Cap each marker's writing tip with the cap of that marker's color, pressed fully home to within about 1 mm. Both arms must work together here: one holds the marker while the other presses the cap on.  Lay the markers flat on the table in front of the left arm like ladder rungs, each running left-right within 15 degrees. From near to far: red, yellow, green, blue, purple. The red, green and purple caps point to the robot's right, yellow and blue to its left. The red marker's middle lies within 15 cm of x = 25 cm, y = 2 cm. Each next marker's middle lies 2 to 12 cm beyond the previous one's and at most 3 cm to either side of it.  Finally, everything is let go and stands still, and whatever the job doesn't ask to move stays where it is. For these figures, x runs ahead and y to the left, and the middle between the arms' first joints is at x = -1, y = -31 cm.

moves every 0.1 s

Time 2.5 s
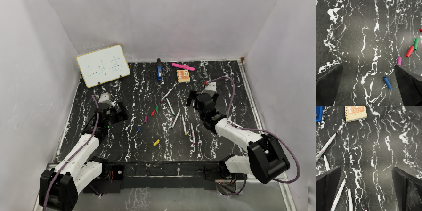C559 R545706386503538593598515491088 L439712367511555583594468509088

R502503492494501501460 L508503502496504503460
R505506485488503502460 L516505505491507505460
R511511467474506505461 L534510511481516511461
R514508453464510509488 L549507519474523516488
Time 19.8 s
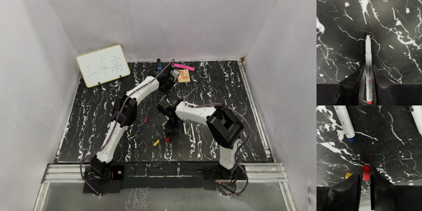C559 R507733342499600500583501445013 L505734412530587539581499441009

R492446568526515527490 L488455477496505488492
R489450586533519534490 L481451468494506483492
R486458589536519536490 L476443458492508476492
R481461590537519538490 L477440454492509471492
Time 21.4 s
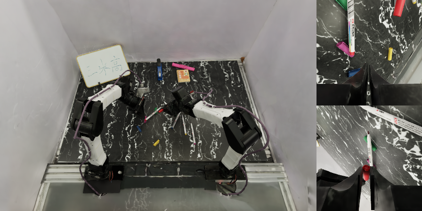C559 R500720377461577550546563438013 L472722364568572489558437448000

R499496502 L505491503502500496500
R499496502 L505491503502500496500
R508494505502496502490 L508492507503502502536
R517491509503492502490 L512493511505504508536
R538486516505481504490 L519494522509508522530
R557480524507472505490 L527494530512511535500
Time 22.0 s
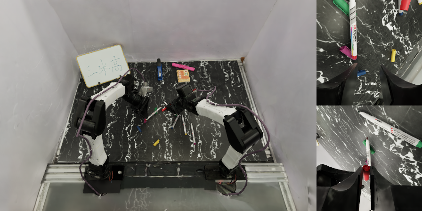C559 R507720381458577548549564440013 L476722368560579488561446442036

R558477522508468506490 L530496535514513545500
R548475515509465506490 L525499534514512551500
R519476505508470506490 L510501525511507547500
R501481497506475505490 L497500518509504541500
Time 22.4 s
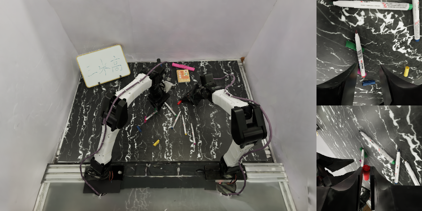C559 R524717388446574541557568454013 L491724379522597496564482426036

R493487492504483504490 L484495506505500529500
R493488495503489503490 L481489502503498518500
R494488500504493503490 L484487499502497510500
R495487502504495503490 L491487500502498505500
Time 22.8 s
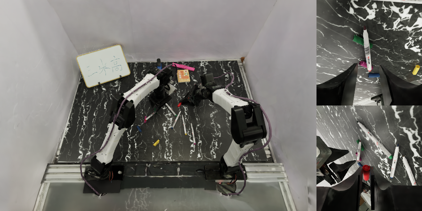C559 R524716385442573536560568459013 L487725379503600496565495424036

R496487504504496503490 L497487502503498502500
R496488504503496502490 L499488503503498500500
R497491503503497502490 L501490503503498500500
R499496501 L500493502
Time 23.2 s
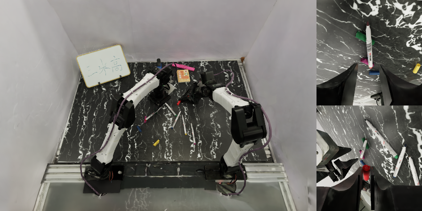C559 R522713387439570536560571464013 L486723380502600498567497425036

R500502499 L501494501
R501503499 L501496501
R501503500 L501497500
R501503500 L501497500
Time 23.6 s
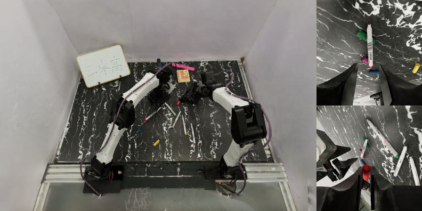C559 R522713386438570536560571464013 L486723380501600498567498426036

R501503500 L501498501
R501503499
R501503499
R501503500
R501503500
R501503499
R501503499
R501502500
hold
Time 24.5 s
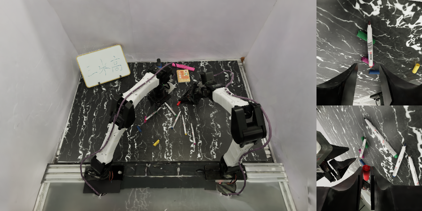C559 R522714386438570535560571464013 L486722380502600499567498426036

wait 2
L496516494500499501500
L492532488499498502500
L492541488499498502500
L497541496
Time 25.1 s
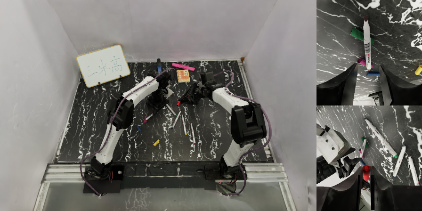C559 R522713386438570536560571464013 L483730376498600494568497427036

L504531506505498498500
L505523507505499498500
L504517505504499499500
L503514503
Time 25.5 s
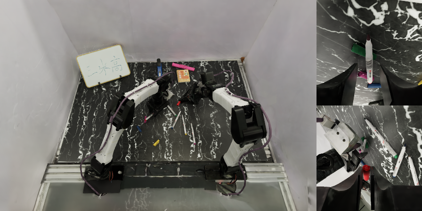C559 R522713386438570536560571464013 L484735378500600498568498427036

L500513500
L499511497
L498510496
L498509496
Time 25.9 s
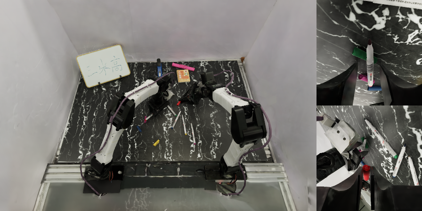C559 R522714386438570536560571464013 L484736378501600499569499427036

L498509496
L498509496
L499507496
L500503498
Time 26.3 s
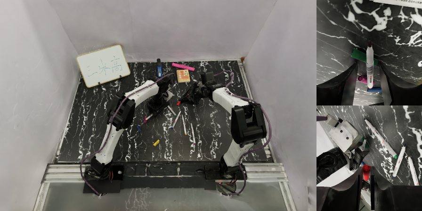C559 R522714386439570536560571464013 L484738378500600499569499427036

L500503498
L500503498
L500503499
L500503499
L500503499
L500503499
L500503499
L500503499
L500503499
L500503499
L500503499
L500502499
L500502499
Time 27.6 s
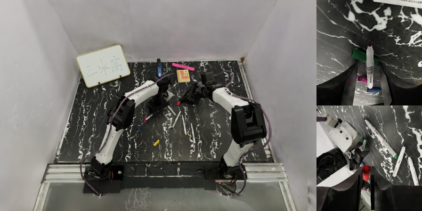C559 R522714386439570536560571464013 L484738378500600499569500428036

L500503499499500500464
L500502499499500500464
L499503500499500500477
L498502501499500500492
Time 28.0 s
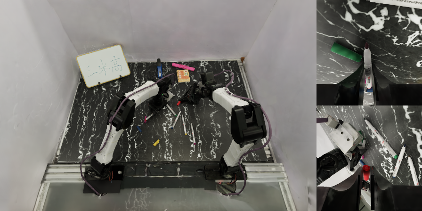C559 R522714386439570536560571464013 L484738377500600499569500427008

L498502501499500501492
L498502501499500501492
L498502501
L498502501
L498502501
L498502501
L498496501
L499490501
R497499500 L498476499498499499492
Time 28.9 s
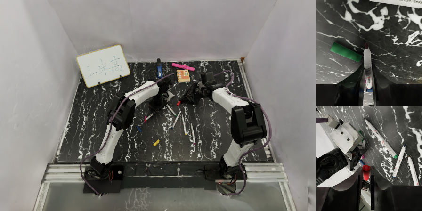C559 R522714386439570536560571464013 L484737377499600499569499427008

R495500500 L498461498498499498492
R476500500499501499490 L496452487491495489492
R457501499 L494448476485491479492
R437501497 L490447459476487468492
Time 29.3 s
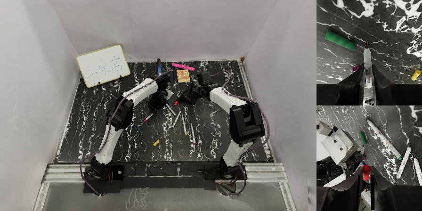C559 R516714386439572535561570463013 L484731373507599490570488430008

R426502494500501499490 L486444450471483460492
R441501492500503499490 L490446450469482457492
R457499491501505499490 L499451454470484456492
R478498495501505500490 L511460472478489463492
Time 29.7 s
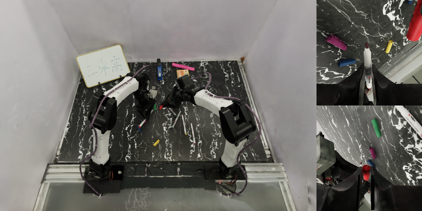C559 R497715381440573532563568463013 L477721360541585468572448455008

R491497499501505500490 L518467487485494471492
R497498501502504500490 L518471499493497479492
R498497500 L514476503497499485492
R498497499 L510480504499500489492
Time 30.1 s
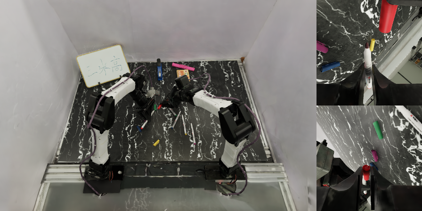C559 R496715382441573535562568461013 L481718357555575463566434463008

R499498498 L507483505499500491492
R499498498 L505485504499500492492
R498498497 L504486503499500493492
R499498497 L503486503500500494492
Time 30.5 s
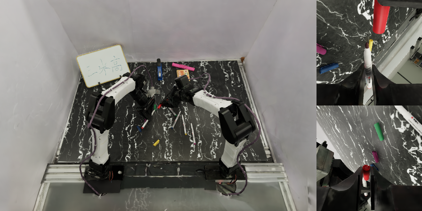C559 R496715382442573536561569461013 L482717358557574463564433463008

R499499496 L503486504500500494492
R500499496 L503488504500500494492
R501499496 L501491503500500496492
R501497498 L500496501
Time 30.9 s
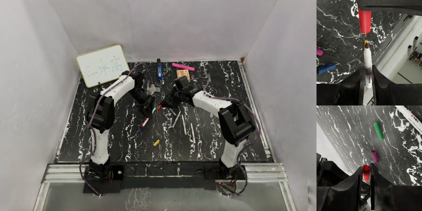C559 R495715382442573536562569461013 L482714359560571463560430463008

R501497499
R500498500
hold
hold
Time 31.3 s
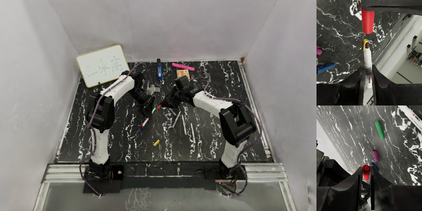C559 R495714381441572537561569462013 L482713358560570463560429463008

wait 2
R502501501
R503500503
R504500504
R504500505
R501497505
R498495506
R494492507
R491490508
R492491508
R495497506
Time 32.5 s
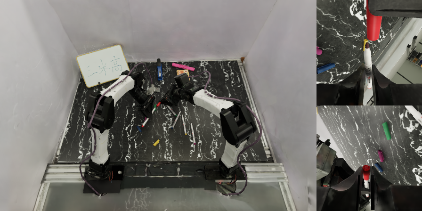C559 R495711383440571538560571463013 L482713359560570463560429463008

R498504503497499499490
R498506502497499498490
R498505503497499499490
R498505503
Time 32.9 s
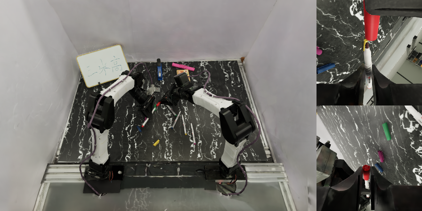C559 R494711384441571537561570462013 L482713359560570463560429463008

R499504501
hold
hold
R499497500
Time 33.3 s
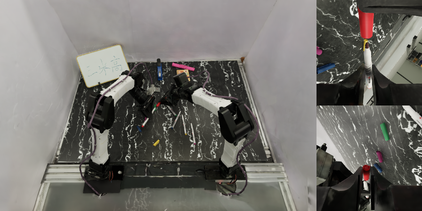C559 R494712384441573536561569461013 L482713359560570463560429463008

R499498500
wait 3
R497500498
R495500496501499500490
R492500494501498500490
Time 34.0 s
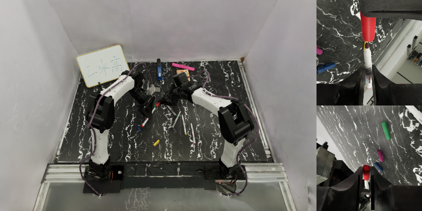C559 R493712383441572535561569462013 L482714359560571463560429463008

R491500492500497500490
R492500489501500500490
R494501487501503500490
R497501490501503500490
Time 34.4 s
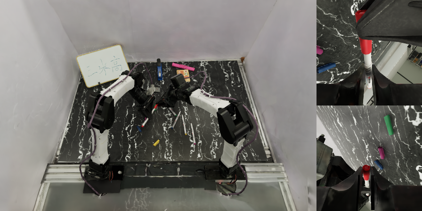C559 R490712380440573533562569463013 L482714359560571463561430463008

R500500493501504500490
R503498497501504500490 L501499499
R504498498501504500490 L502498499
R504497498501503500490 L502498499
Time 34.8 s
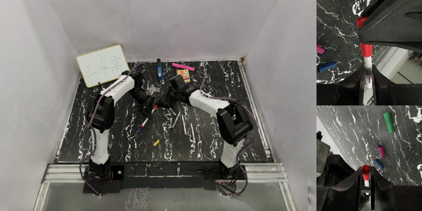C559 R490713380440573533562569462013 L482714359559572463561430463008

R504498498502503500490 L502498499
R503497498502503500490 L501498499
R503498499 L501498499
R502499499
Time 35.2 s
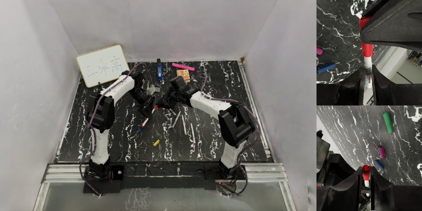C559 R490712379441572536561569462013 L482714359560571463560429463008

R501500500
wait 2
R494501488498497500490 L502500504502500499492
R488502476496495501490 L504500509505499497492
R482503463493491501490 L508499517507498495492
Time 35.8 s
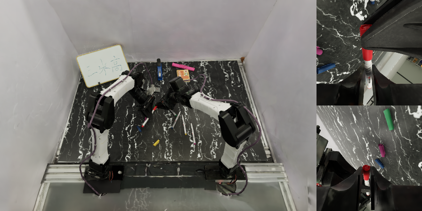C559 R489712378441572536561569462013 L482714358560571462560429463008

R480504454490489502490 L512498524510497494492
R477505445487484503490 L515498534517499490492
R474506435485479504490 L518498544523501487492
R473506429481479505490 L521497549525500485492
